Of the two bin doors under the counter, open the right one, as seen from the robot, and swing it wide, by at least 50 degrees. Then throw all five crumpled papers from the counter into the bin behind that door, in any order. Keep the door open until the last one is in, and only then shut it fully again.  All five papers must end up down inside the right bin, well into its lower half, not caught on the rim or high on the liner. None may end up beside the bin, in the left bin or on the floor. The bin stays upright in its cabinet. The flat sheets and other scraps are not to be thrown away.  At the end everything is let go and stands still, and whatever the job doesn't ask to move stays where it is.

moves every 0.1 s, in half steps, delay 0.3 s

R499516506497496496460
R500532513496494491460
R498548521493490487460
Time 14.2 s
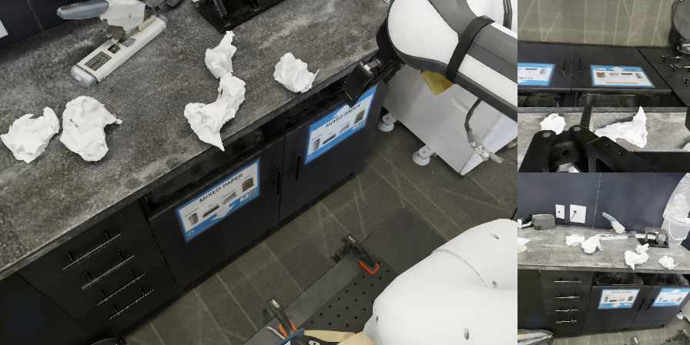C558 R543654382478597508425488435088e596587263

R498556530493488483469
R498560535493486483479
R499560538493486483489
R498570544494484481500
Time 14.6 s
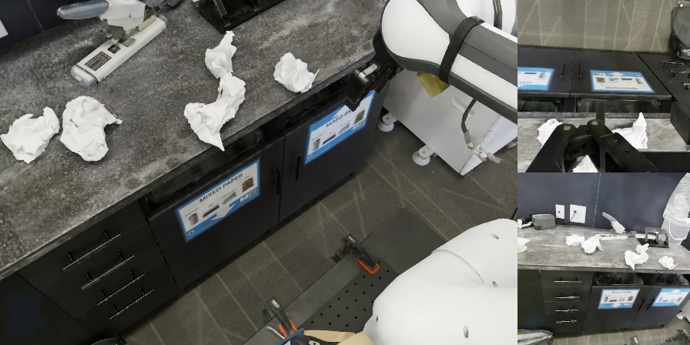C558 R543659382481598504426489434056e594585266

R499578551493482479500
R501576552493482479500
R500582554492482476500
R500584558492482476500
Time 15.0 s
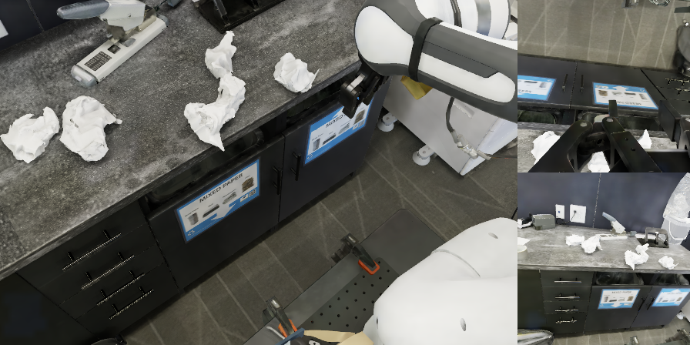C558 R542669386489599500430492429044e590580275

R501588561492480476500
R500570554494484481500
R502570555494484481500
R501574556497486480500
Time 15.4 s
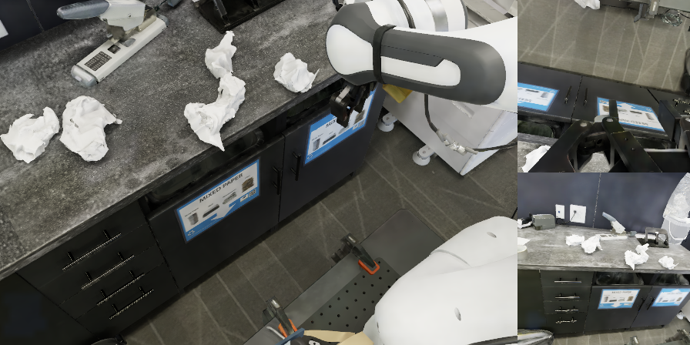C558 R542681390500600495435496424044e583575287

R501580561497484480500
R501568552497486483500
R500572554496486485500
R499576555497488487500
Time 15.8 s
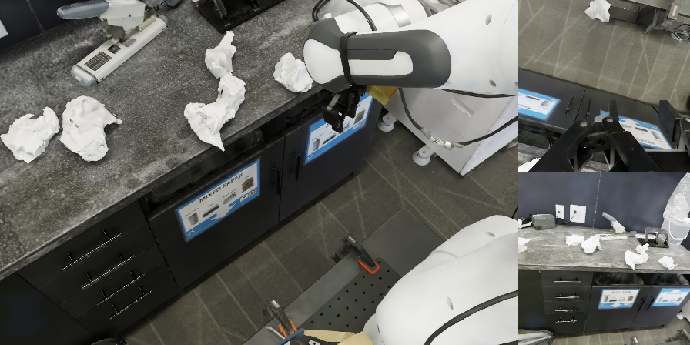C558 R542692395509599493440499420044e574573300

R499584560499486488500
R501570552500488491500
R498574553502490496500
R497576555503492504500
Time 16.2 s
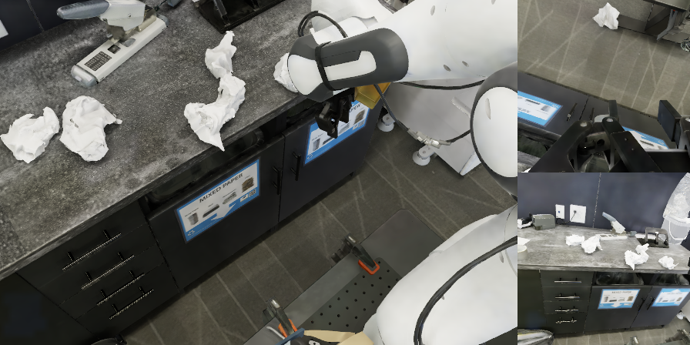C558 R541701400514599491443501418044e567573310

R494584557504494509500
R494570546503496508500
R495574549504500511500
R496578552506502514500
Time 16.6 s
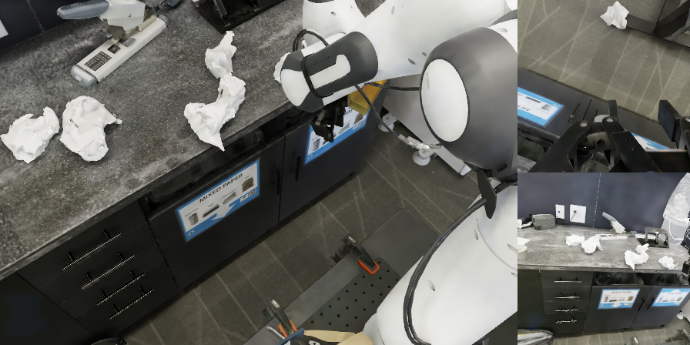C558 R541714406515599493447502415044e559576321

R499586555507504517500
R502574548506502514500
R502578548507502513500
R497582550508504515500
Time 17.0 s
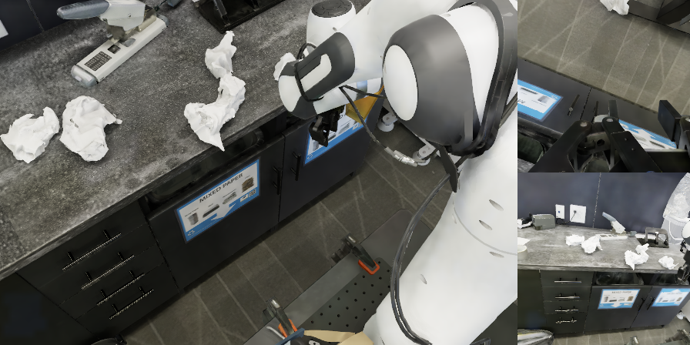C558 R540725411508600495447500415044e553579330

R494588553510504516500
R497574546507504513500
R498580548507504513500
R497582550509506513500
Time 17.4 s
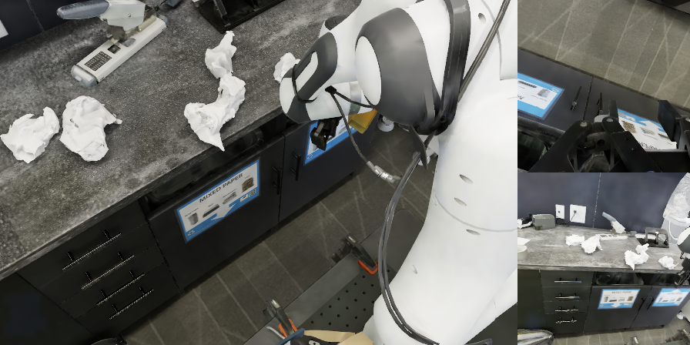C558 R540734415502600498445499416044e550584338

R494590555511506514500
R498576548510504512500
R498580548510504512500
R497584550511506514500
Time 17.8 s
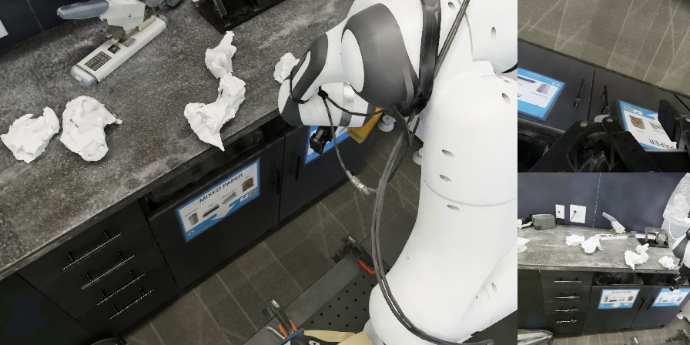C558 R540747420495600502442499418044e549592349

R495590554511508514500
R498576548509506513500
R497580550510506512500
R495584554512508513500
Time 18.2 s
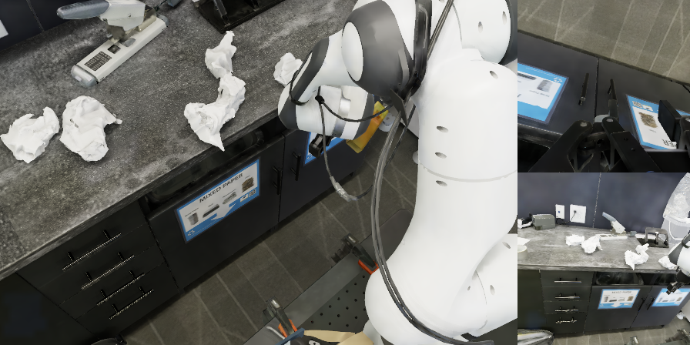C558 R540758424490599506440499420044e552600359

R492590556513508513500
R494578548512506513500
R494582551512506513500
R493584555512508513500
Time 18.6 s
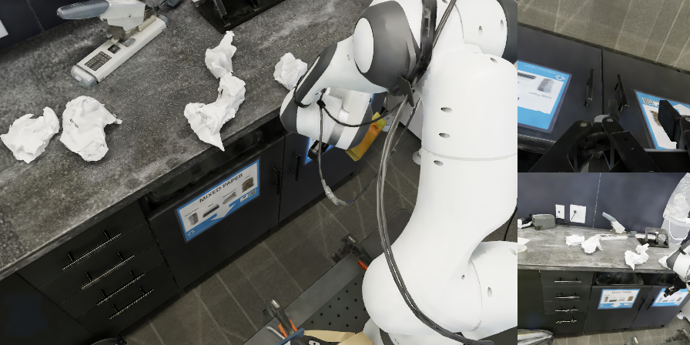C558 R540769429485598510438499421044e558610368

R490590560513508513500
R492576552511506510500
R491580554511506510500
R488582559512506511500
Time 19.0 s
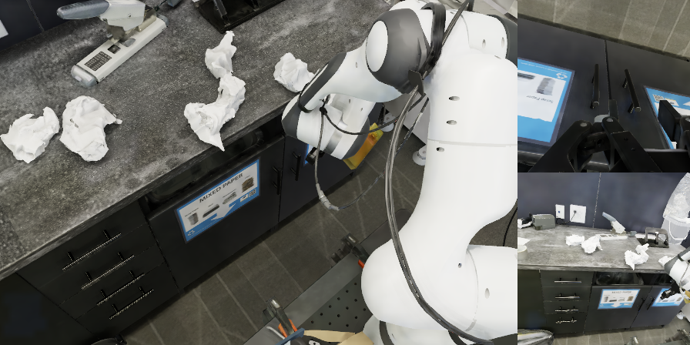C558 R539780434480597514436498423044e565622374

R485582562513504509500
R484588563513504509500
R484590563512504508500
R487572556510504507500
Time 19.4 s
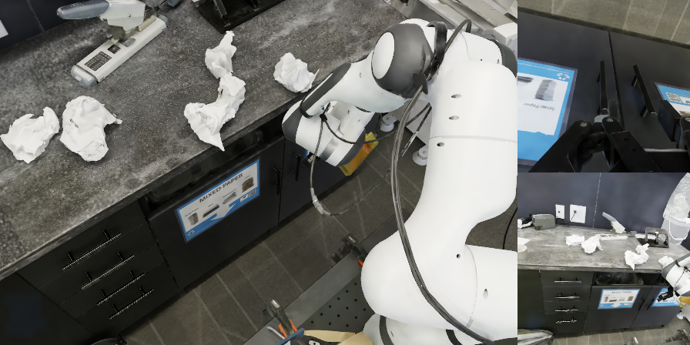C558 R537791439477596517433497426044e570635378

R486562554511504505500
R485552551511502505500
R485542546509502505500
R487538543508500502500
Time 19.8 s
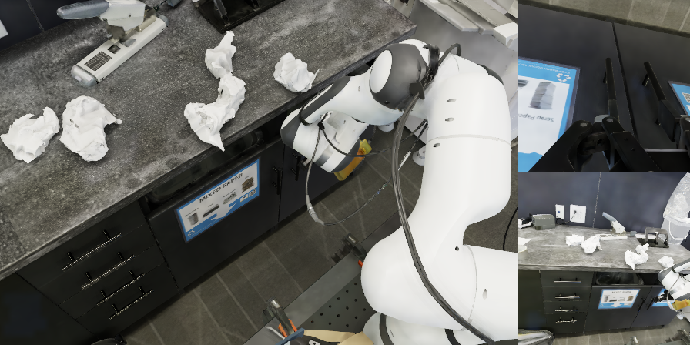C558 R535802444474595520432497427044e571648380

R487532538508500502500
R487528534506498501500
R488522528
R487520525
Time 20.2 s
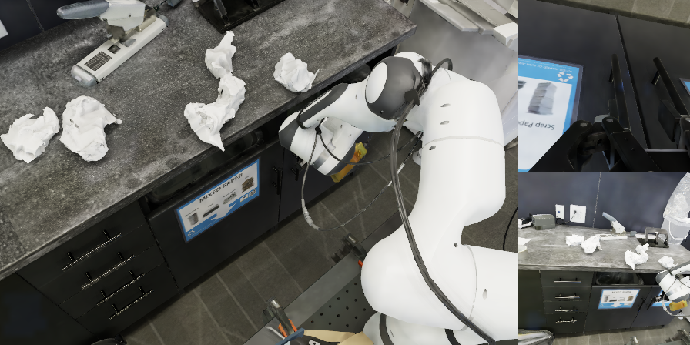C558 R534807448473594523431498428044e571655381

R487518525
R488518523
R486520522
R491516518
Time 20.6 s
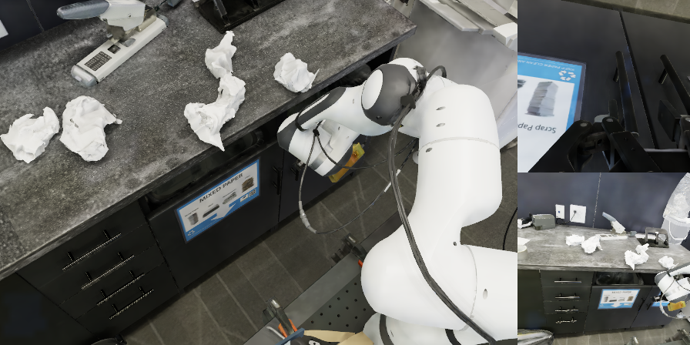C558 R533810450473593524430498428044e570659381

R495514515
R498510513500498500460
R500508509500498500460
R500506509500498500460
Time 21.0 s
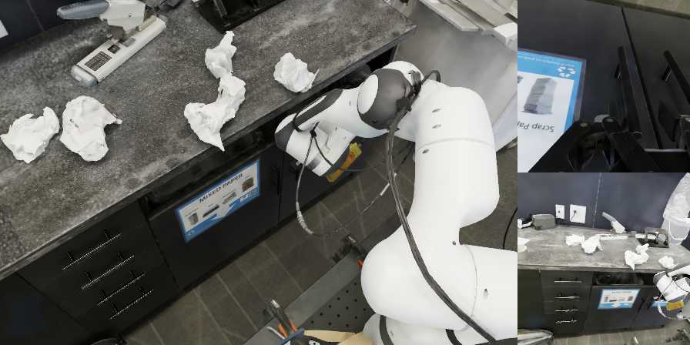C558 R531811452473593525430499428044e569661381

R499506506500498500469
R499504506500498500479
R495504502500498500488
R494502499500498500488
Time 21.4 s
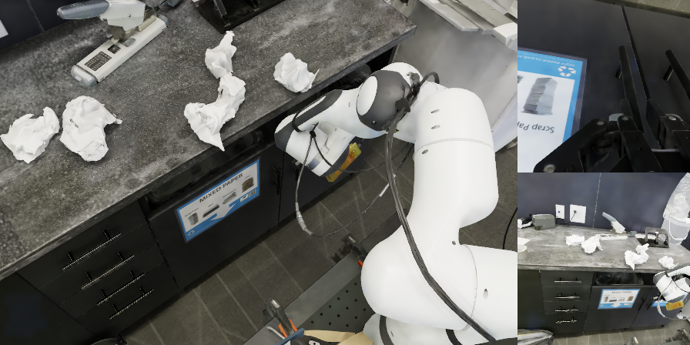C558 R532812453473593525430499428012e569662380

R494502499500498500488
R494502499
R494502499
R494502499
R494502499
R494502499
R494502499
R494502499
R494502499
R494502499
R494502499
R494502499
R494502499
R503502490500494500490
R509502482500490500490
R518502473500488500490
R524502465498484499490
R530502459497484501490
R534502455497484501490
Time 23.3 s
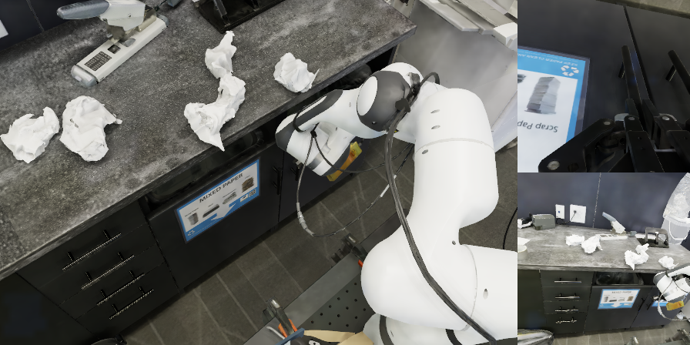C558 R532812453473593525432500427012e570662380

R551502438497478501490
R566500426497472501490
R566500428497472501490
R576500424497470501490
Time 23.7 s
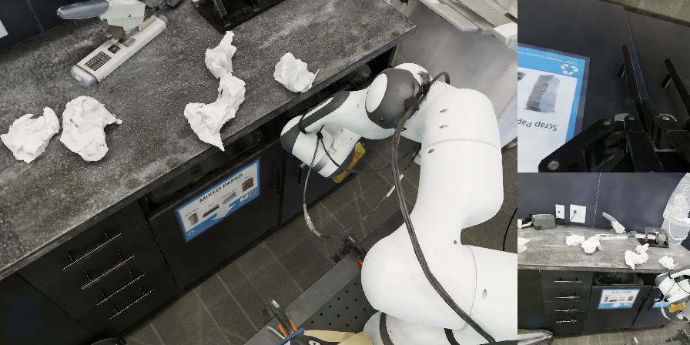C558 R535812449471593524437500423012e575661380

R581500424498468499490
R579500428498470499490
R585500429500468500490
R589500431500466500490
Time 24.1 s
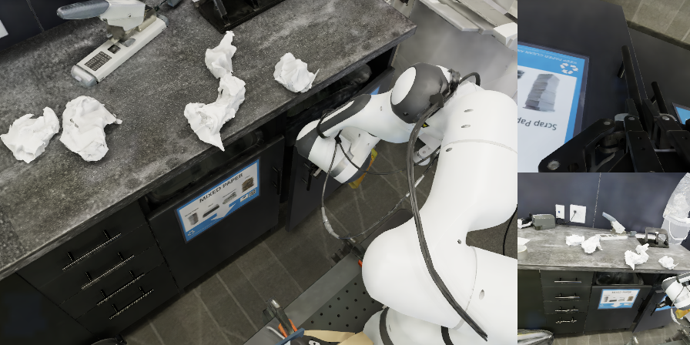C558 R544812441468593519447499415012e585659378

R587500434500468500490
R591500439500466500490
R592500441500466500490
R588500446500466500490
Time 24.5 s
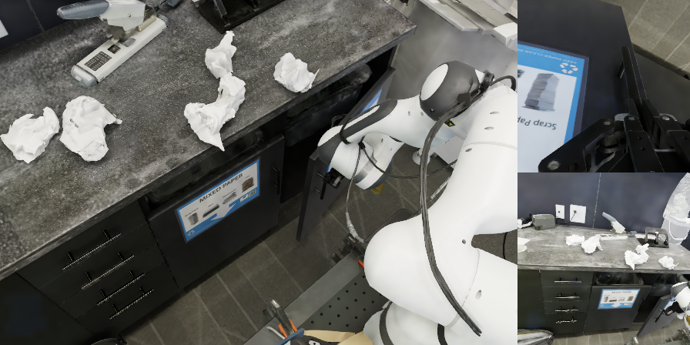C558 R555812433466593514460499408012e596656375

R591500449500466500490
R593500453501464498490
R589500457501466498490
R591500461501464498490
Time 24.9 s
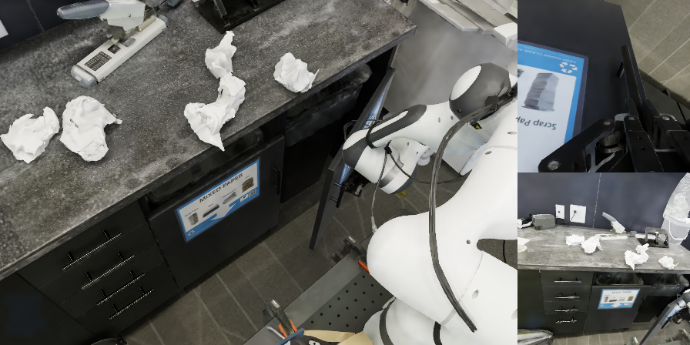C558 R568812426463593509473499404012e607654370

R592500464500464500490
R586500467500464500490
R586500472500464500490
R587500474500462500490
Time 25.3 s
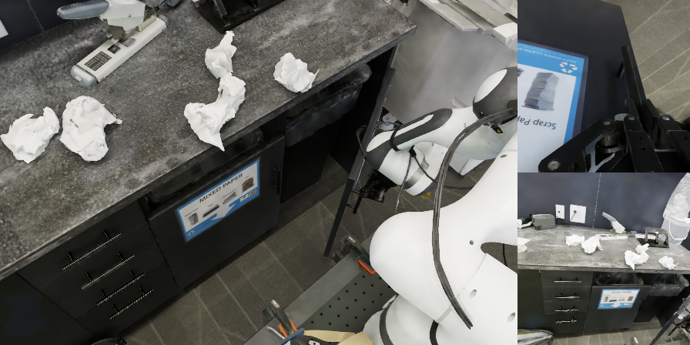C558 R581812421463593503488499401012e614653365

R581500476500464500490
R584500480502464501490
R587500483501462503490
R581500485501464503490
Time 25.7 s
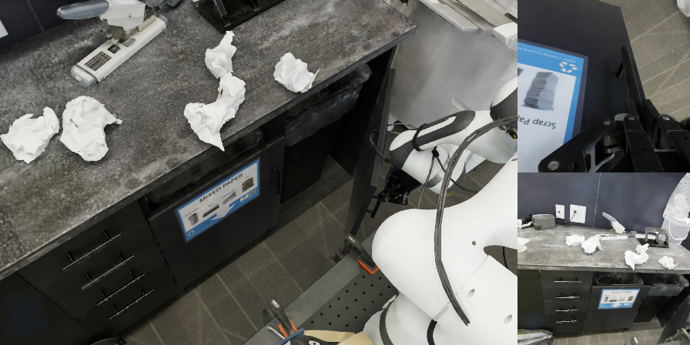C558 R595812417463593498503499400013e619653361

R580500489500464504490
R574500490500466504490
R564500492500468504490
R544500493500472504490
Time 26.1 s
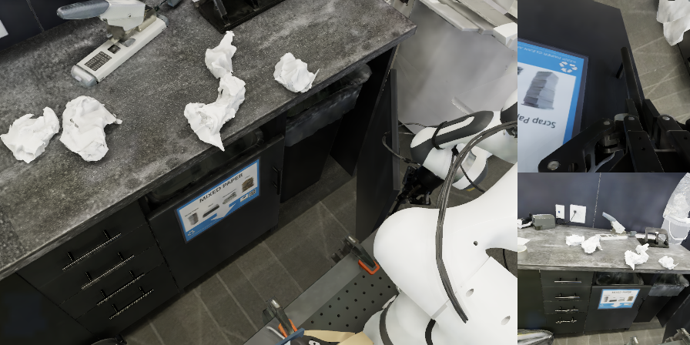C558 R610812416465593493518499402013e622654358

R535500493500476504490
R526502493500478504490
R523502494500480504490
R513502493500482504490
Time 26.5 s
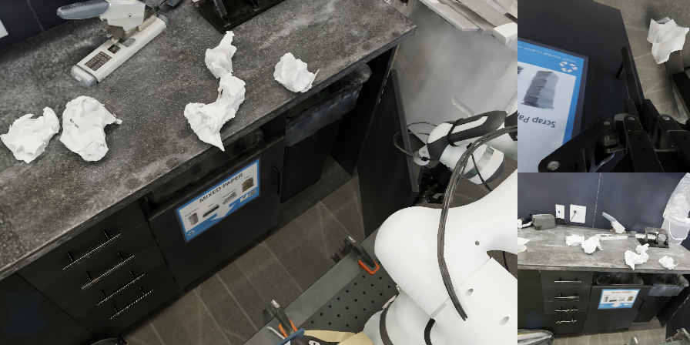C558 R619812416466593489527499404013e623656357

R511502492500484504490
R508502493500484504490
R510502494500486504490
R513502493499486506490
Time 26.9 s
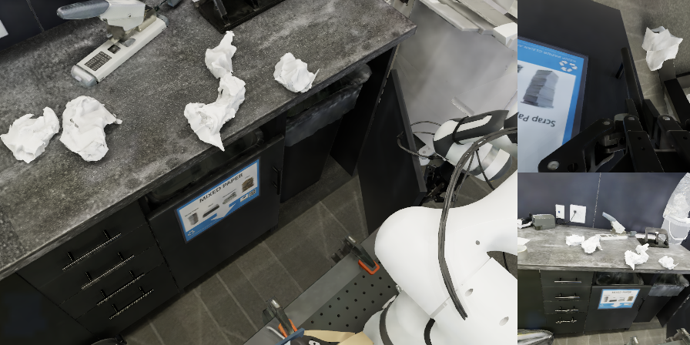C558 R624812417467594487533499406013e624657356

R513502493499486506490
R511502492500486504490
R505502491500488504490
R498502490500490504490
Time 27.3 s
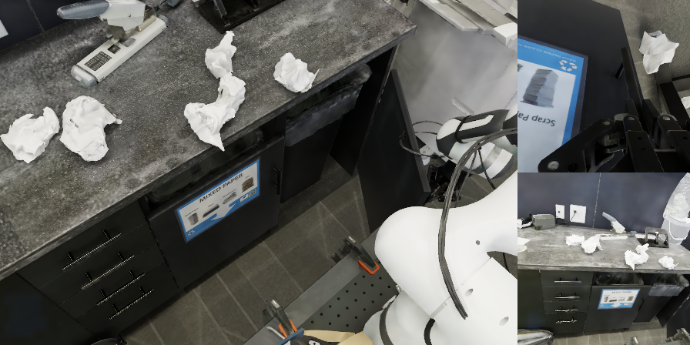C558 R626812417467593486536499407013e624658356

R494502490500492504490
R492502489500492504490
R492502489500492504490
R492502489498492504490
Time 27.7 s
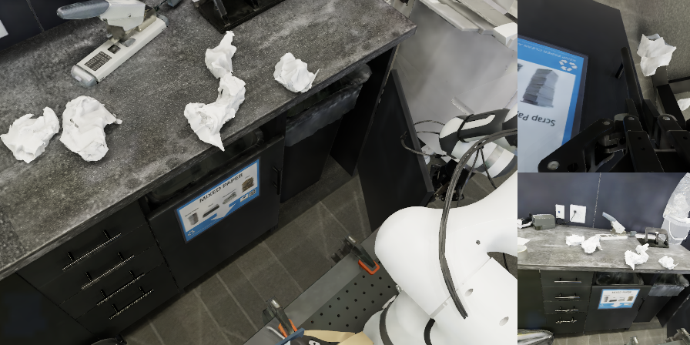C558 R628812418467593486538499407013e624659356

R492502489498494504490
R492502489
R492502489
R494502490
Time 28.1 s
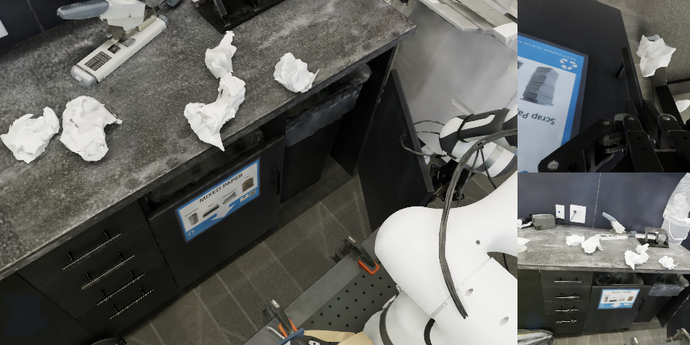C558 R628812418467593485540499408013e624659356

R496502491
R496502489
R496502489
R496502489498500504531
R496502489498500504531
R496502489497500501531
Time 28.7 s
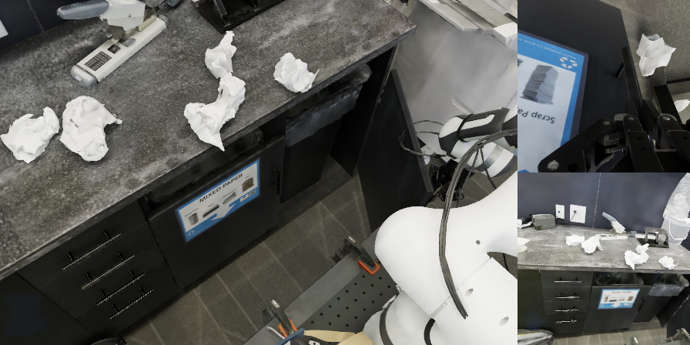C558 R627812418467593485541500409013e624659356

R501500498500504500522
R503498508503506499513
R504494513503506499500
R504492515
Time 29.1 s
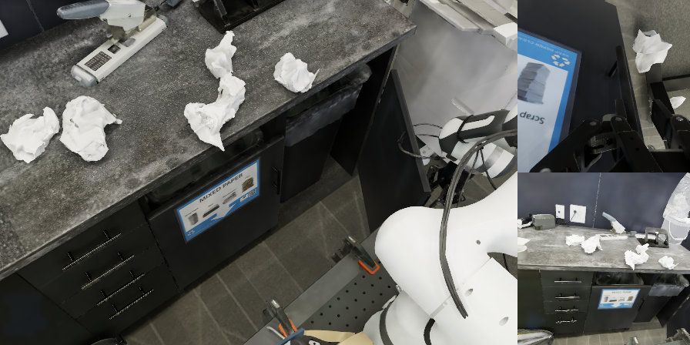C558 R626812415466592482543498410036e624660356

R501492516
R499492515
R499494511
R499496506
